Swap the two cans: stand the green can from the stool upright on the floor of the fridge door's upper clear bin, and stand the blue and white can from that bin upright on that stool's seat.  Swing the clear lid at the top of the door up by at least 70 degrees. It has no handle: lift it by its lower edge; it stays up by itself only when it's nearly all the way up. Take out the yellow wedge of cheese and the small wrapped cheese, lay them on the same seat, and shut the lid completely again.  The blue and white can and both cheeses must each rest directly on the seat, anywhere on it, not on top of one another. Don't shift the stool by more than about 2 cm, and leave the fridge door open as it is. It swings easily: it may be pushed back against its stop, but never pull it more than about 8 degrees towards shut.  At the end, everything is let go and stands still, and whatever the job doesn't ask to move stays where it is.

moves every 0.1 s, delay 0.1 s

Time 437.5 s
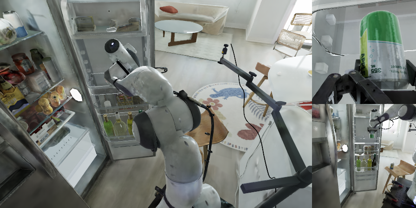C541 R458642493505573568400501506066e509597342

R497537511503502501490
R498532507503502500490
R498524506503501500490
R498520505504501500490
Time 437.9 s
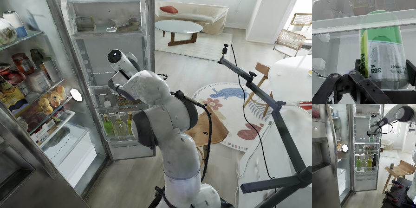C541 R458653494505573568400500507066e508599345

R498512506504501500490
R498506506503501500490
R497502506503501500490
R497502506
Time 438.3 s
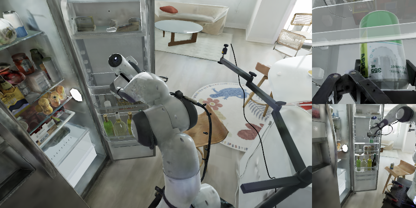C541 R458655494505572569400500507066e508600345

R497502506
R497502506
R498502506502500500522
R498502505502500500522
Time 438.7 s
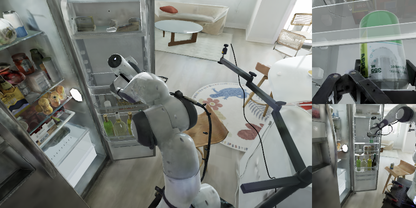C541 R458655494505571570400500507066e508600345

R499502504501500500522
R500503503500501499514
R500505502
R499504501
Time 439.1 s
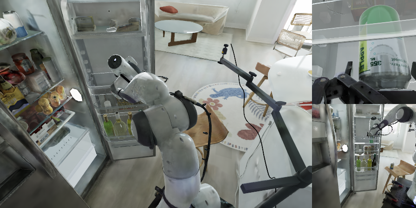C541 R457655495505570571400500507088e508600345

R500503501
hold
hold
hold
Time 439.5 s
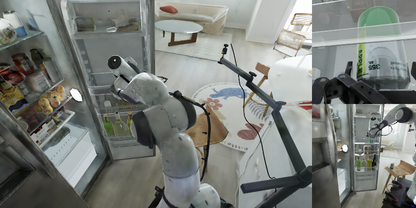C541 R457656496505570571400500507088e507601346

R501500499
R501500498
hold
hold
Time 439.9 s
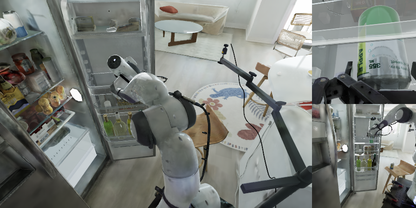C541 R457656496506571571400500508088e507601346

hold
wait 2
R500489490
R500477481
R500461468
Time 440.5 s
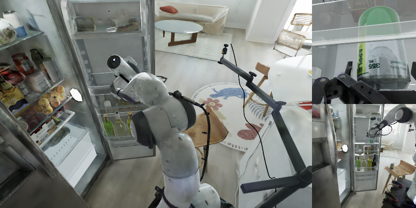C541 R457655495506571571400500508088e507599344

R500448457
R498437446509498501460
R495432438518495501460
R494434434527494501460
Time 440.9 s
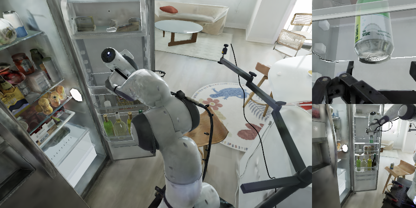C541 R454635487507564577400501508074e510594336

R496458444521494502460
R496464445523492503460
R497480458516492503460
R493467456522491502460
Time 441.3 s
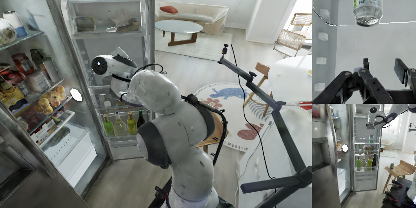C541 R452618475505540591400501505034e516587322

R490454451526490502466
R488438455525491502476
R488431460521491502486
R492436474512494501500
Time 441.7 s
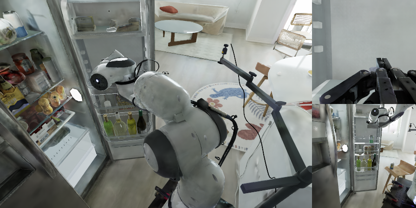C541 R448599467499514599400500499000e520585314

R495444487506496500500
R494459496502497499500
R492472501499497498500
R491489502498497497500
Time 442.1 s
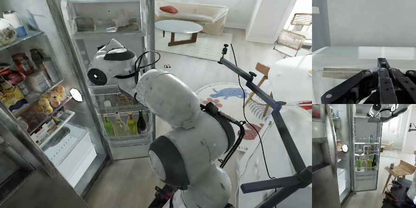C541 R449581464498506600400498498000e523584311

R491500502497497497500
R491508502497497497500
R491510501496497498500
R491510500496497498500
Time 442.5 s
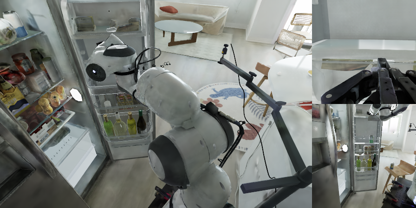C541 R449579464498506600400499498000e522584311

R492509500496497498500
R492507499497497498500
R493504499499497499500
R495502499
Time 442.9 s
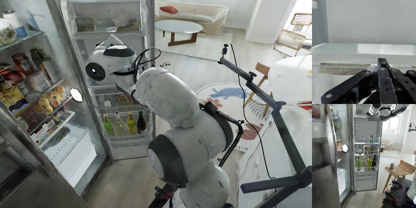C541 R448581464497509600400500497000e522584312

R498501499
hold
hold
hold
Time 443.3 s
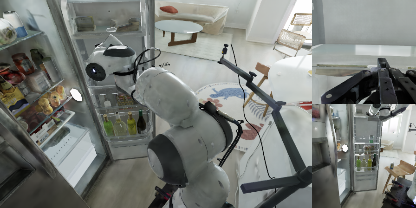C541 R447581464495509600400500495000e522584312

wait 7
R499500507
R498500514
R498500519500499500500
R496500522
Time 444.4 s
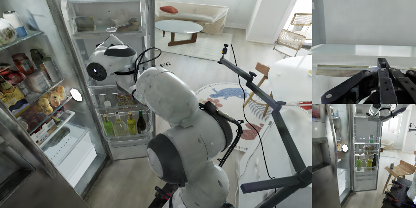C541 R447581466495509600400500495000e521585313

R496500521
R496500519
R495499516
R496498515
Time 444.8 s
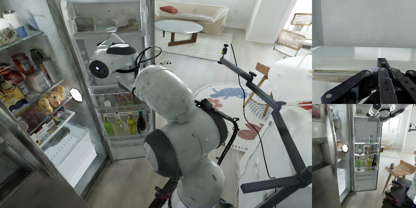C541 R447582471495509599400500495000e519585316

R496498514
R496498513
R497499511
R497499508
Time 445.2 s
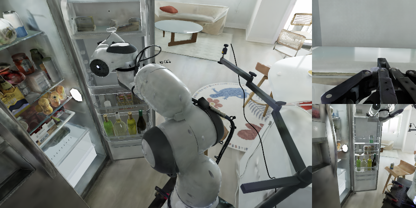C541 R447582473495508600400500495000e518586319

R498499506
R498499504
R498499504
R499500503
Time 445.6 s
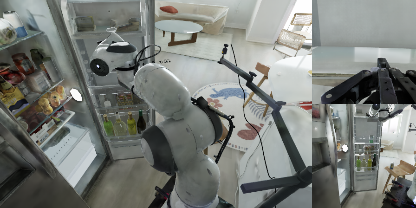C541 R447581474495508600400500495000e518586319

R498501502
R498501501
R498501501
R498501501
